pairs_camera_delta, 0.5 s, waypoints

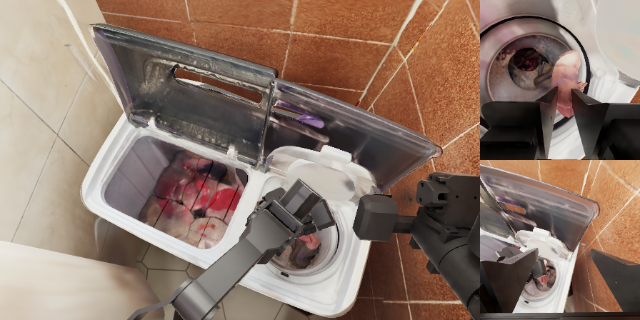R 256 53 439, 5 -42 90, 100 6 -3, 86. L 147 162 692, 44 18 88, 84 -44 -33, 15. Camera 708, 0 -43 -90

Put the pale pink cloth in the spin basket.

R: position x=+0 y=+0 z=+0 rotation rx=+0.1 ry=+0.0 rz=+0.0 grip=+1 | L: position x=+50 y=+15 z=+47 rotation rx=+11.9 ry=+12.0 rz=+2.8 grip=-15
